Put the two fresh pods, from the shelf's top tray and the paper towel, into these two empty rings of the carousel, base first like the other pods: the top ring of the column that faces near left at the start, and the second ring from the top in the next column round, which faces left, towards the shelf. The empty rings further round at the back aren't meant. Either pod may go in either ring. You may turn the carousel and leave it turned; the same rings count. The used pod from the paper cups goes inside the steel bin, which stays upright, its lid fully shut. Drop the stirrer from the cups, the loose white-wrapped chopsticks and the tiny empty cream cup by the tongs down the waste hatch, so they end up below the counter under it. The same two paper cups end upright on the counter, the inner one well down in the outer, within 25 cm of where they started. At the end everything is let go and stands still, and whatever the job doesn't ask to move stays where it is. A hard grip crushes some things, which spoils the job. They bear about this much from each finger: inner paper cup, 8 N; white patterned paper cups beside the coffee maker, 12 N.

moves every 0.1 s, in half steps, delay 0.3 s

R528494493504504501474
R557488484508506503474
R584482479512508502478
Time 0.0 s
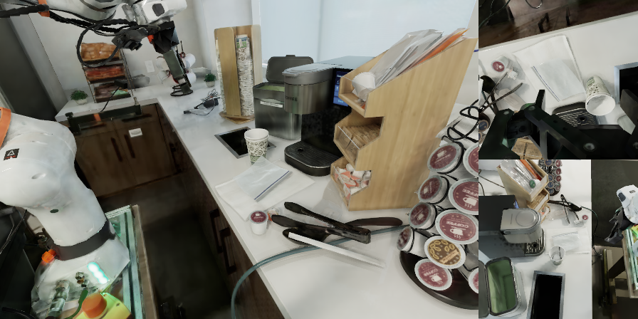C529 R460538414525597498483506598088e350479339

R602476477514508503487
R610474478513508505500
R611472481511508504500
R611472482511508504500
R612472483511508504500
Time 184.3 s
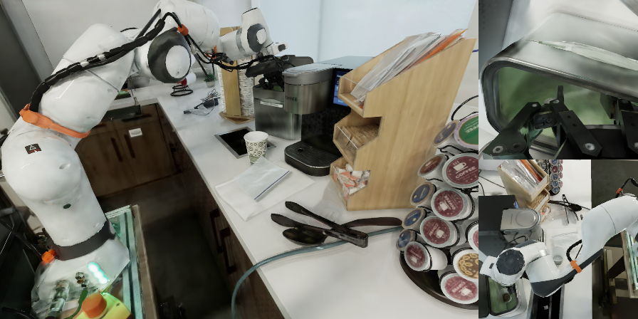C529 R537572509533594512418522553048e443510406

R502508535508498501500
R500508534508498501500
R502508530508498501500
R504502523506498500500
R506494513
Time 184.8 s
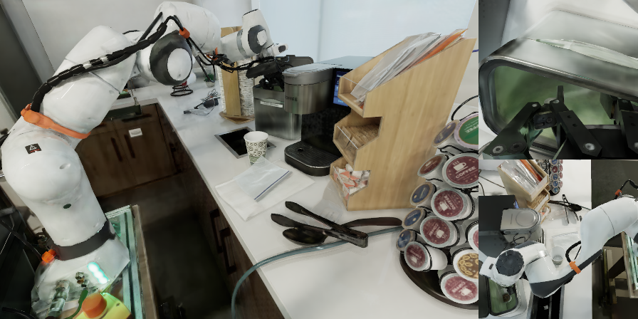C529 R537573510533594513418521553048e443512407

R505490504
R504490499
R501494498
R498498495
R496502494
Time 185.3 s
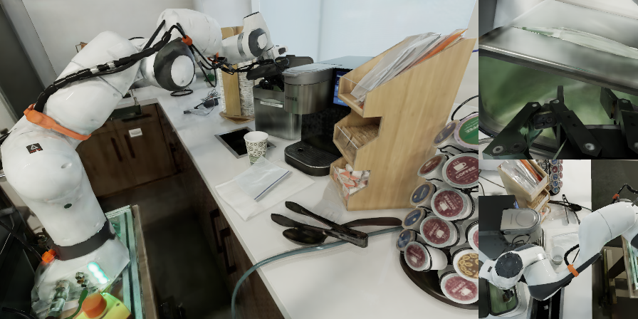C529 R537575514533593516418519554048e443515408

R496504494
R496504494
R496504494
R496502494
R496502494
R498502495
R498500495
R498498495
R498498495
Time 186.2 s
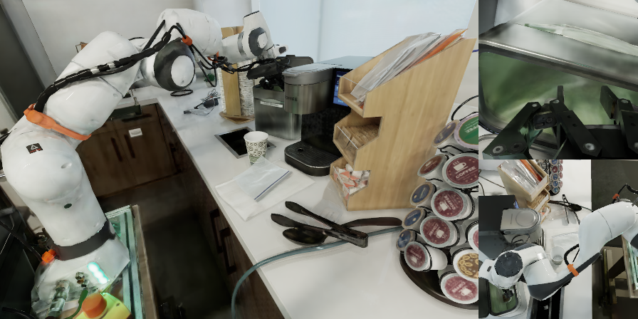C529 R538574514533593516418520553048e443515408

R497498497
R497496497
R497496497
R497496497
R497496497
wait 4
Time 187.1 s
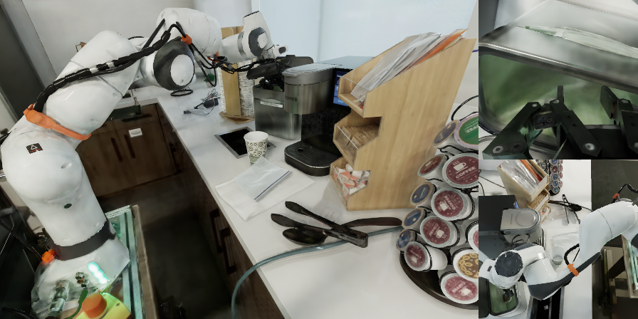C529 R538574514533593516418520553048e443515408

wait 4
R503506503
R505512504
R506514506
R508520507
R509524510
R511524510
R512526513
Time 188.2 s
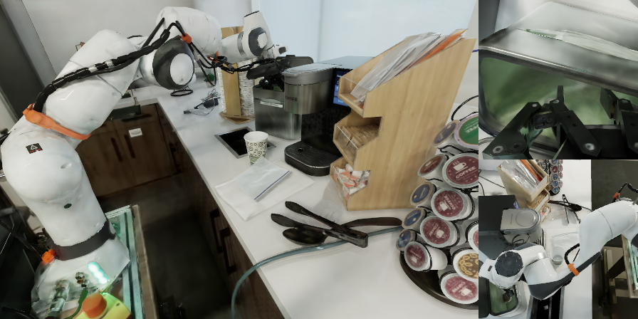C529 R537574513532593515418520553048e443514408

R514526514
R516522514
R519522518
R521522518
R522520521504500495500
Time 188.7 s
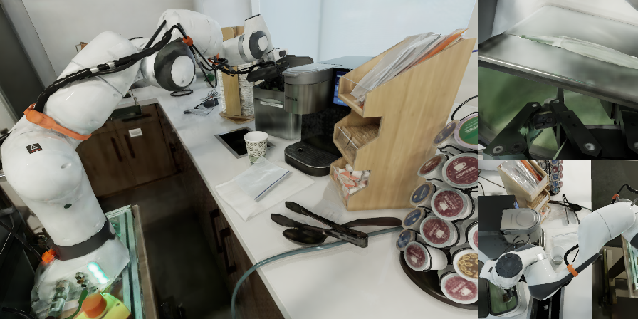C529 R537578513531594514417519553048e444515408

R524522521504500495500
R523522523506500496500
R523520523504500495500
R523520523505500493500
R523520523505500493500
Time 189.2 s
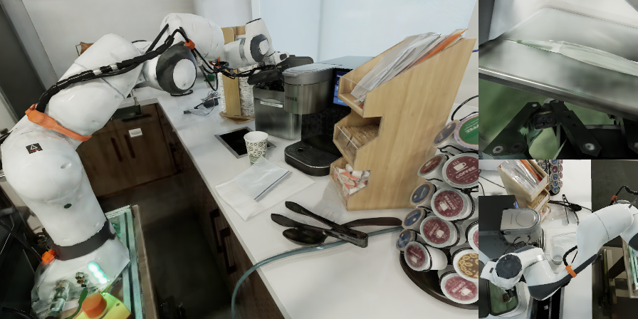C529 R537581513531594514417519553048e444517409

R523520523505500493500
R525520526505498493500
R525520526505498493500
R525520526505498493500
R523520525505498493500
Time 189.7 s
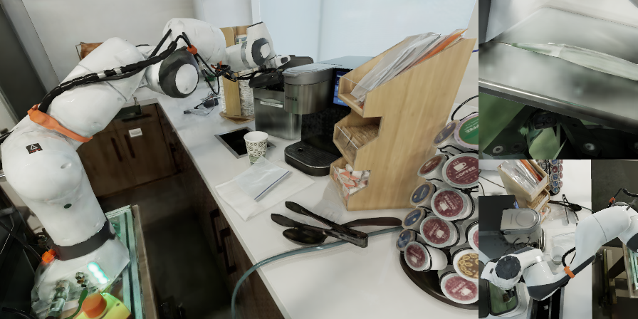C529 R538584513530594514418518554048e445520410

R523522525505498493500
R521518525505498493500
R521516525505498493500
R521514525503498492500
R519514524503498492500
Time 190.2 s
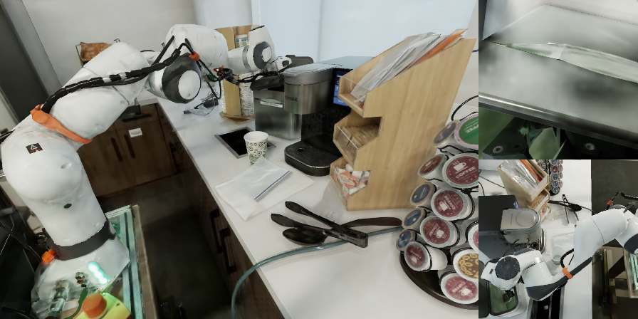C529 R540587514530594514418518554048e446524411

R518516521503498492500
R517516517502498494500
R518514515502498494500
R518514515502498494500
R516518514500498494500
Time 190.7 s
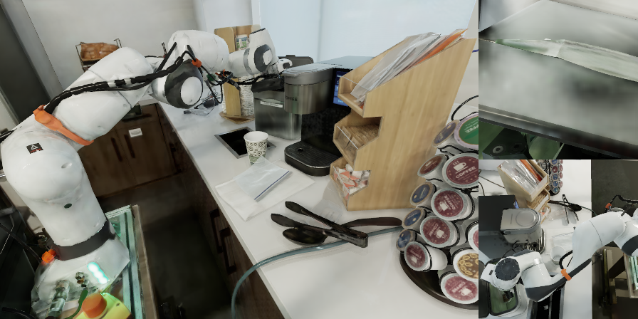C529 R541589515530594515418518554048e446527412

R514520514
R514518514
R514518514
R514518514
R514518514
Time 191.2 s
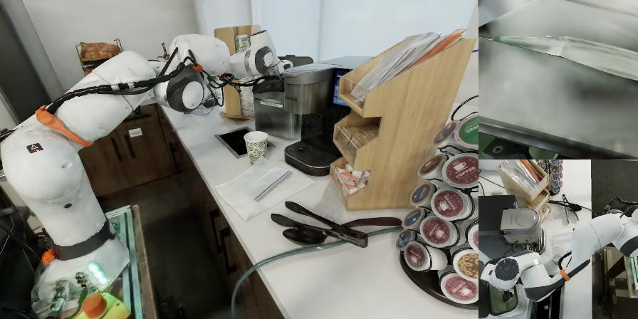C529 R542590516531594516418518554048e446530412

R514516514
R512512513
R510508512
R509506512
R507504511
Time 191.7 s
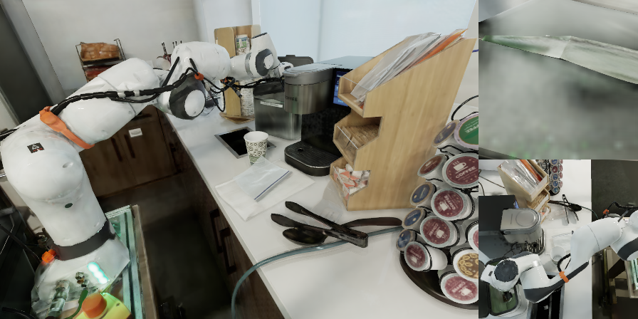C529 R543593516531594515418518554048e446535414

R507502511
R500500500500500500500
R500500500
hold
hold
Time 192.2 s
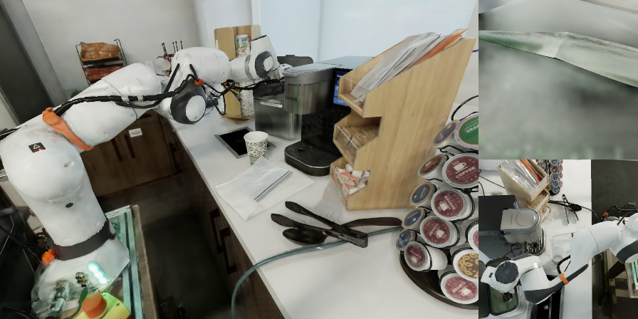C529 R543594517532594515418519553048e446539415

R504498499
R508496501
R511494500
R515494499
R520492497
R522492493
R524492492
R524492492
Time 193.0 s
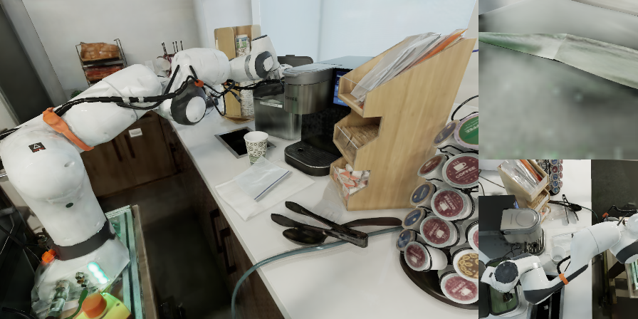C529 R542595517531594515417519553048e446540415

R522492493
R518492496
R515492499
R515492499
R513492500
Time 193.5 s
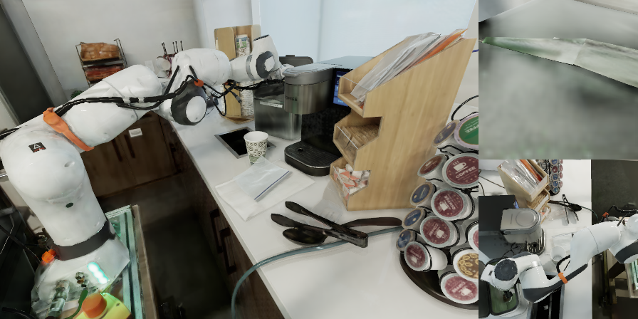C529 R544595516530594515417519553048e446541415

R510494502
R508494501
R508494501
R506494500
R506494500
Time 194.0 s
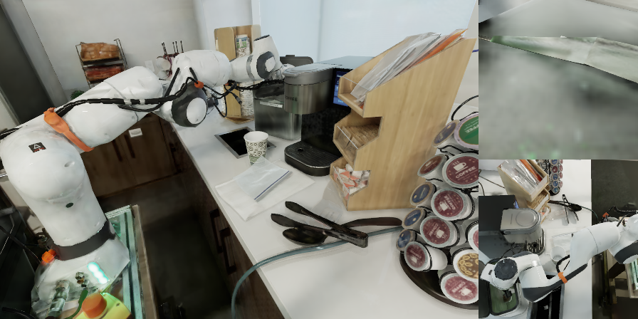C529 R545595515531594515418519553048e446542415

R504496499
hold
hold
hold
hold
